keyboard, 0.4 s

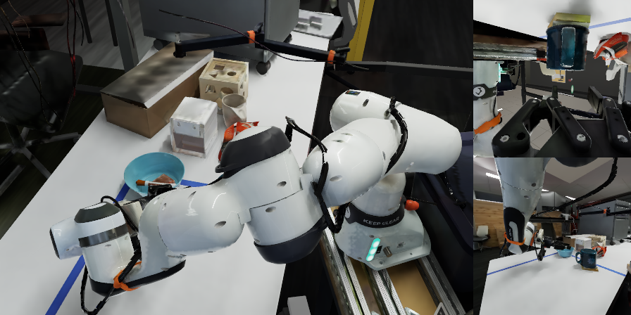R -110 840 800, 78 21 59, -60 -2 80, 50. Camera 987, 0 66 75, 100 0 0

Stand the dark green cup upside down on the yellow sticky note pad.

esc
